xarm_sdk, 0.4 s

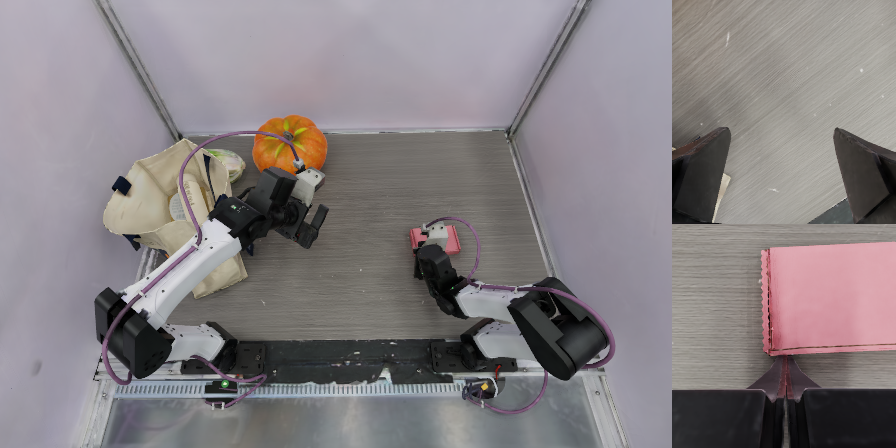R 265 -211 19, 84 3 -54, 4 -100 1, 0. L 270 108 204, 53 -39 -75, -60 -80 0, 87. Camera -168 12 962, 50 1 -87, -1 -100 -2
right.set_servo_cartesian([264.8, -211.0, 18.9, 179.1, -57.0, 3.1])
right.set_gripper_position(0)
left.set_servo_cartesian([270.4, 107.5, 203.8, -179.8, -41.1, -36.8])
left.set_gripper_position(849)

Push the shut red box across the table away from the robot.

right.set_servo_cartesian([269.7, -212.7, 22.9, 179.7, -56.9, 0.5])
